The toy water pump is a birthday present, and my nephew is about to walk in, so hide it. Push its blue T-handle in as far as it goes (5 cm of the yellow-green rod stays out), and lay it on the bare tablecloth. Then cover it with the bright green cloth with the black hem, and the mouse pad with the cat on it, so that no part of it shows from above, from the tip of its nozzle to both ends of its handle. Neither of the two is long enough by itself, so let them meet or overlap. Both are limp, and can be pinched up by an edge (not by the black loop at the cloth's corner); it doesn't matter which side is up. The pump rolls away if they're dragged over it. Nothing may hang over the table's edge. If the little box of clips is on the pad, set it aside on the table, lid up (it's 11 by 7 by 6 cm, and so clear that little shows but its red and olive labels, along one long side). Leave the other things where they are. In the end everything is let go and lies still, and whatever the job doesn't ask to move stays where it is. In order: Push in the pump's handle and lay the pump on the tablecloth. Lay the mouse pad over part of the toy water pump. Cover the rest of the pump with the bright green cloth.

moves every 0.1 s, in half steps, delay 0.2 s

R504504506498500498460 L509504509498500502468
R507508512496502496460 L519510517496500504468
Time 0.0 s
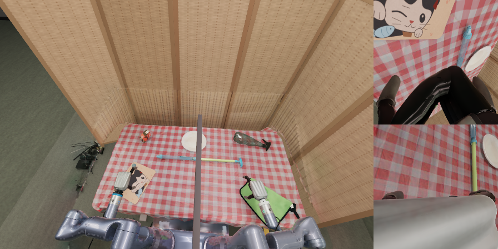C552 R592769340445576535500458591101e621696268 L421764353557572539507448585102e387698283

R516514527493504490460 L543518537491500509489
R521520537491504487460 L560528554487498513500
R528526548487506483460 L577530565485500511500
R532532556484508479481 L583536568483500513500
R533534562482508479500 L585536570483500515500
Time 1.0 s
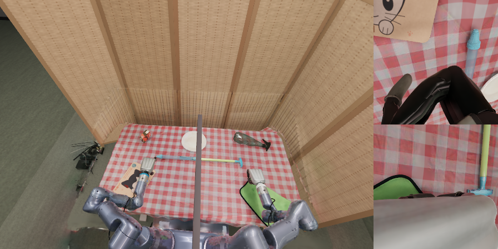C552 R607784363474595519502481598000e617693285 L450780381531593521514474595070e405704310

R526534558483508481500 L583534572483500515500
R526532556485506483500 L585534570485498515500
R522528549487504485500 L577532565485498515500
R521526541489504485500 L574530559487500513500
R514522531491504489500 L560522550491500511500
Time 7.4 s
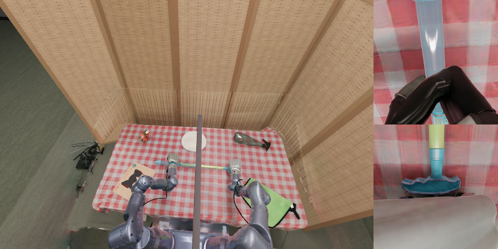C552 R584807386500600500509500600000e584710310 L478805395508600499517500598024e447714325

R392500508
R398500507
R402500507
R420498506
R436498505
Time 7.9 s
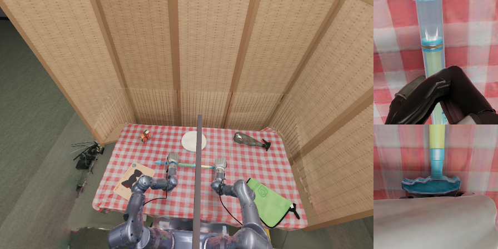C552 R561807388500600500509500600000e571713314 L478805395508600499517500598024e447714325

R458500505
R470500504
R484500501
R492500501
R506494500
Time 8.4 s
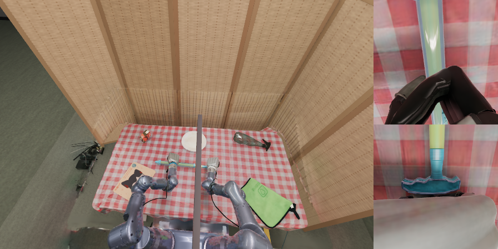C552 R550807389499600500509500600000e562715314 L478805395508600499517500598024e447714325

R516488497
R534462498
R546440501
R540444503
R528460500e525460512
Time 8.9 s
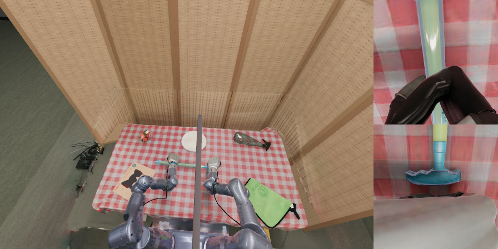C552 R553803388499600500508500600000e566711315 L478805395508600499518500598024e447714325

R512480499e509476507
R506490504
hold
hold
hold
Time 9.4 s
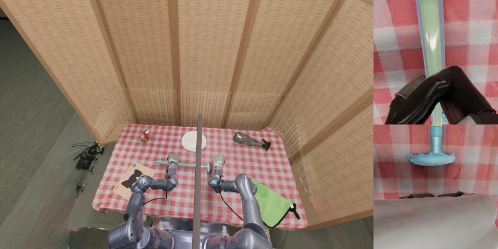C552 R557796388500600500508500600000e573704318 L478805395508600499518500598024e446714325

R512498493500496498540 L500492500
R523496486500490496540 L500482498
R552496468502478494522 L507468487
R571494455504468494506 L514460475
R590498441501462490500 L534474443500498500490
R594498437501458490500 L548488420500498500487
R600498435501458490500 L557500404498500500488
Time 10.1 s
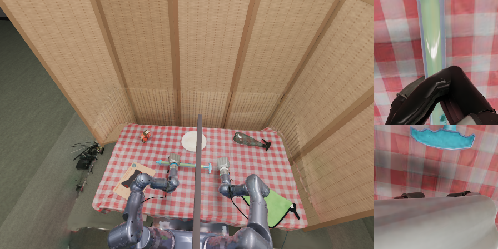C552 R567795381503600503489498599033e586700314 L481799391508600499517499599017e446711326

R602498435501458488500 L555500404498500500488
R604498434501458486500 L548506414
R604496436501458486500 L545510423
R598502443503458486500 L530524450
R591508451505458486500 L520536470e535516483
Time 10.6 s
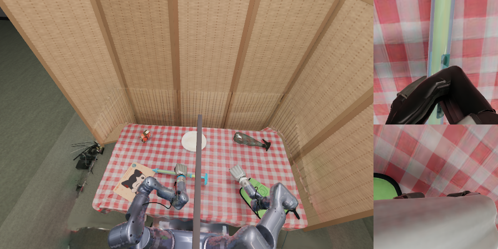C552 R589794365508599507451498587034e607694301 L493798369507600499516500599016e454715324

R560524468503474490500 L507534485e527506490
R531534482502488494500 L505534486
R507540491 L503526486494498496490
R504542496 L503518486494498496490
R498536496 L501516484494498496490
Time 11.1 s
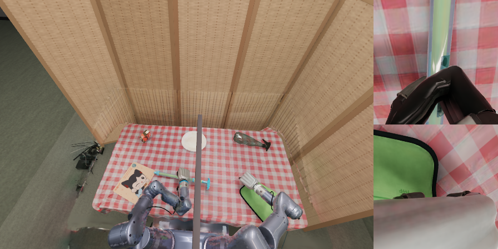C552 R605798356513599511433500574034e610700294 L496803366507600502517497599017e460718321

R496532496 L501516484494498496490
R498522498 L501514484494498496490e514492503
R498516498 L501514484494498496490e516490503
R498510498 L501514484492498499490
R496506496 L503516484492498499490
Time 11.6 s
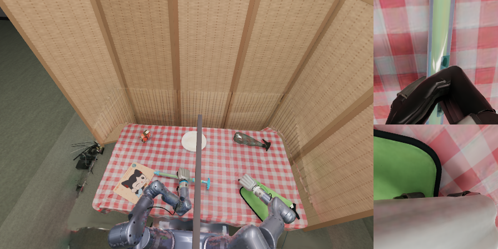C552 R606805356513598512432500574034e608709291 L496803366507600503517496599017e461718321

R496506494 L503514486494498498490
R498506494 L501514486494498498490
R498504496 L501514486494498496490
R498504496 L501512486494498496490
R498504496 L501512486494498498490
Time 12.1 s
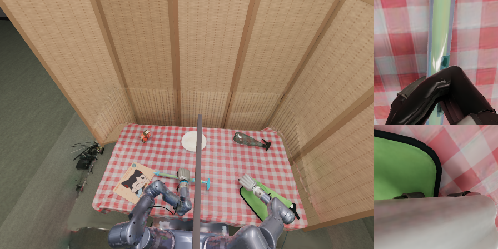C552 R606806356513598512432500574034e607710291 L496803366507600502516497599017e462717321

R498504496 L501512486494498498490
R498504496 L501512488494498498490
R500504498 L501512488494498498490
R500504498 L503512488494498498490
L501512488
L501512488
L501512488
R500502496 L501512488
R500502496 L501512488
R500502498 L501512488
L501512488
L501510488
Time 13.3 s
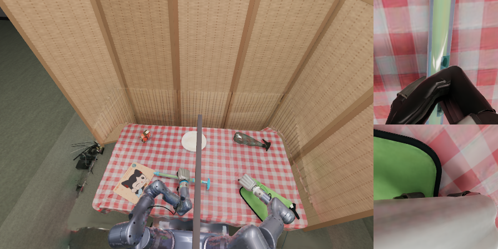C552 R605806356513598512432500574034e607710291 L496803365507600501516498599017e463717321

L506500494498500500490
L508488499500500502490
L527482490502500504490
L543480485504502506490
L551494480502502506490
L547506481502500506490e574490469
